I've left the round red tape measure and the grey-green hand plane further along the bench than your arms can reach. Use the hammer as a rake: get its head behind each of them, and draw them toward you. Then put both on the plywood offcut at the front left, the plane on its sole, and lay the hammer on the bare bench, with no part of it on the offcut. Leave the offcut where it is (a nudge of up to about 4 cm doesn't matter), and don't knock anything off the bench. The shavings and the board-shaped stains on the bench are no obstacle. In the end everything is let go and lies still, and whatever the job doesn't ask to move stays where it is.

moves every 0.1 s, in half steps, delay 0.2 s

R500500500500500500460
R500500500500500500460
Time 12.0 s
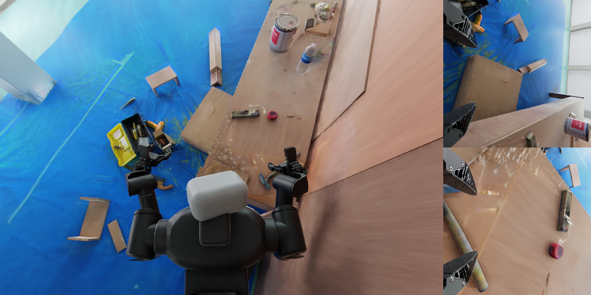C569 R582793343486581557597499526092e567755235 L415792367523556580596498473092e429756238

R500500500500500500460
R500500500500500500474e510498499
R500500500500500500489e510498499
R500498500500500500495
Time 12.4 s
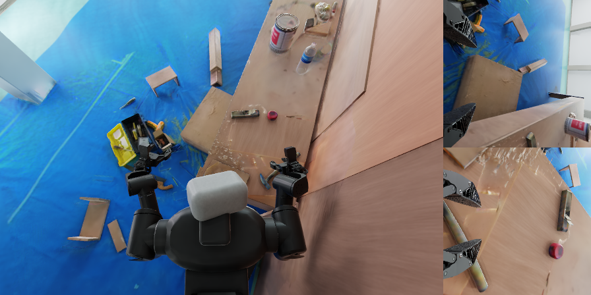C569 R582793343486581557597499526052e568755235 L415792367523556580596498473092e429756238

hold
hold
hold
Re502500499
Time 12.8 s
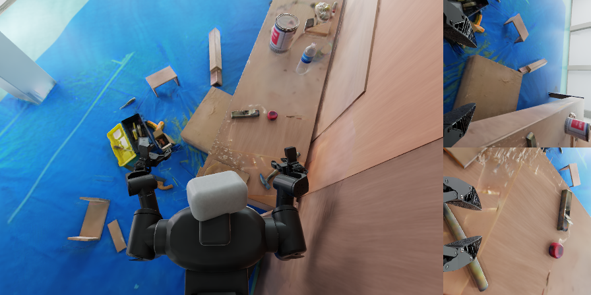C569 R582793343486581557597499526045e568755235 L415792367523556580596498473092e429756238

R501498504501496497500e502500499
R501494510504492494500e500500500
R501492515506490492500e498500501
R503492516505486490500e496500501
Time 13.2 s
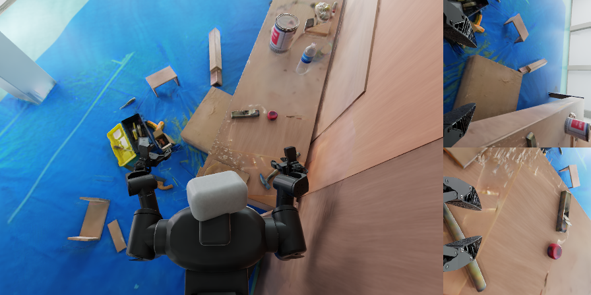C569 R581793344486580558596497528044e569755235 L415792367523556580596498473092e429756238

R500492519505482490500e497502503
R499490521506480487500e495502504
R497488522508478485500e494502502
R494488521507476483500e494502502
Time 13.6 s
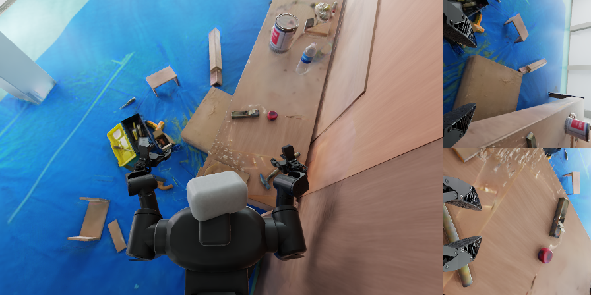C569 R581790348485579560592489538044e568755235 L415792367523556580596498473092e429756238

R492490520506472481500e492502502
R488494516506468479500e492502502
R487500511503468478500e492502502
R485504507501466477500e493502504
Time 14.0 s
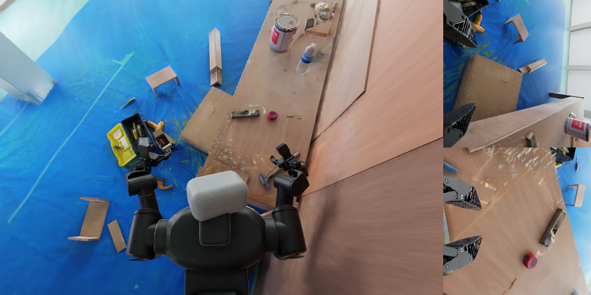C569 R579788352483578561580475554044e567755236 L415792367523556580596498473092e429756238

R482508502499464477500e492502507
R482514497496462476500e491502505
R482522491496462474500e491502505
R482526485493460473500e490502503
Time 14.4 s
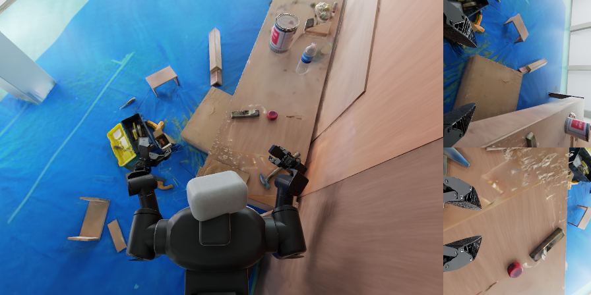C569 R575789353482580557558462572044e565755236 L415792367523556580596498473092e429756238

R484532476489460472500e492502502
R487534473489460472500e493502504
R490538468487460473500e490502503
R494540462485462473500e490502503
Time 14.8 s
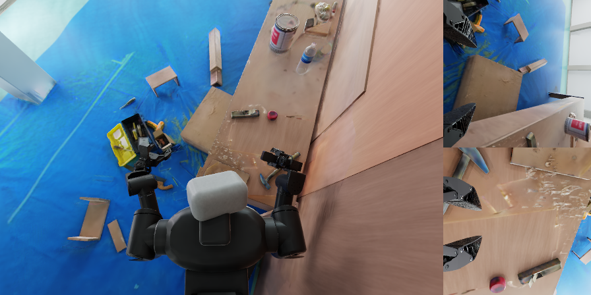C569 R571794349483587547525458587044e564756237 L415792367523556580596498473092e429756238

R498540461485464473500e490502503
R501540458485464473500e492502502
R505540456484464476500e493502504
R509538455482466476500e494502506
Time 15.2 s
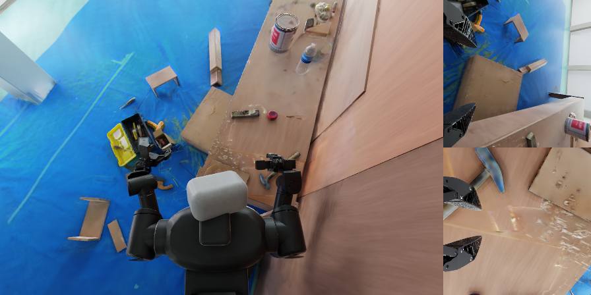C569 R569802342490594534491466593044e562756238 L415792367523556580596498473092e429756238

R514536458482468478500e494502506
R512532460485470480500e493500504
R515528462485474480500e494500502
R514524464486476483500e494500502
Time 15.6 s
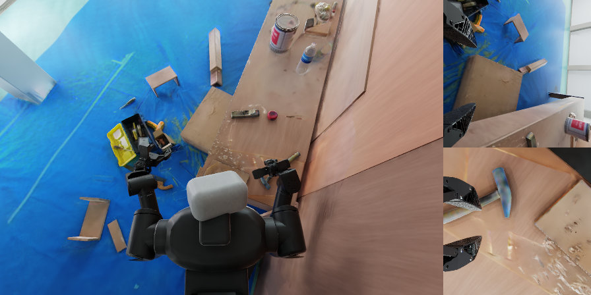C569 R571809333499598521463480591044e561756238 L415792367523556580596498473092e429756238

R513522468487478485500e494500502
R514518472489484487500e494500502
R510512478493486490500e496500501
R509510482494490494500e498500501
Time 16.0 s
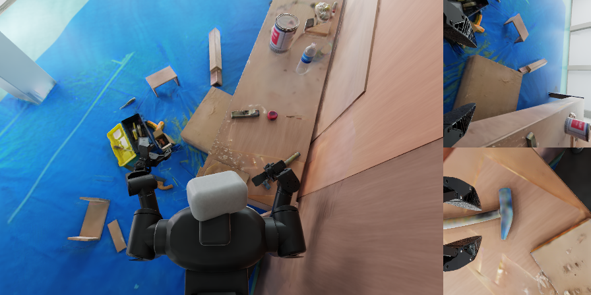C569 R574814326509599512447494584044e560756239 L415792367523556580596498473092e429756238

R506508487494494496500e498500501
R504504492e498500501
hold
hold
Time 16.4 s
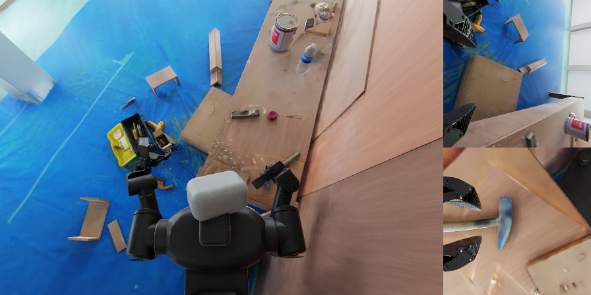C569 R575815323512599509441500581044e560756239 L415792367523556580596498473092e429756238

hold
hold
R503516501497500503500e501500508
R505548503491500511500e503502528
R501568504488500516500e505502542
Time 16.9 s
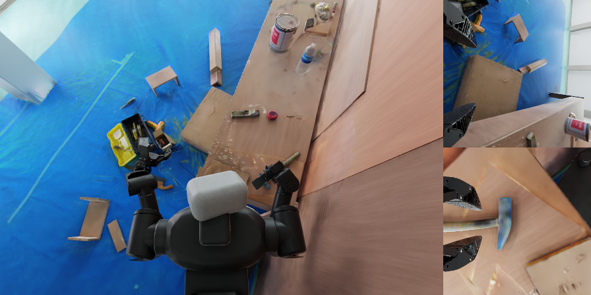C569 R575816323512599509441500581044e560756240 L415792367523556580596498473092e429756238

R499556503490502516500e503500537
R498526501494502508500e502500520
R501506502
hold
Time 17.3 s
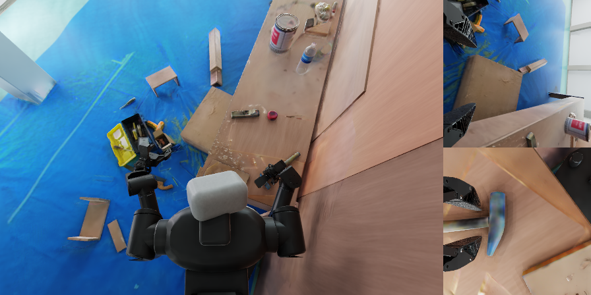C569 R575827323503600502441500581044e560756246 L415792367523556580596498473092e429756238

hold
hold
R502498499500500500460
R500498500500500500460
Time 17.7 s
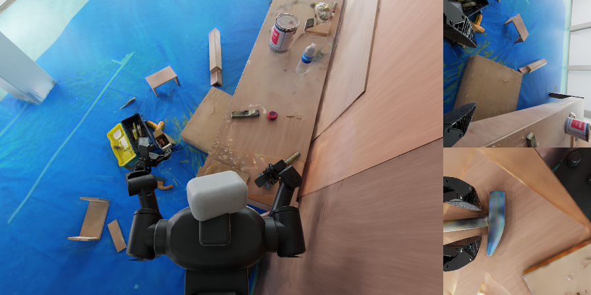C569 R575827323502600502441500581044e560756246 L415792367523556580596498473092e429756238

R502500499500500500465
R501502497500500500480
R501502497500500500480
R502502499500500500480
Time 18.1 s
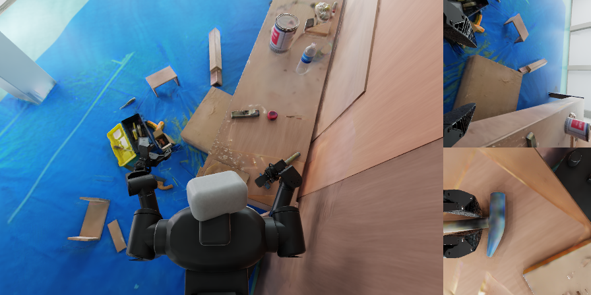C569 R575826324502600502441500581021e560756246 L415792367523556580596498473092e429756238

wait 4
R500500500e500500500
R496498508500502500490e501500502
R490496520503506501490e502500508
R483490533503508503490e504500513
R476486543504508505490e506498519
R473480553506510504490e508498525
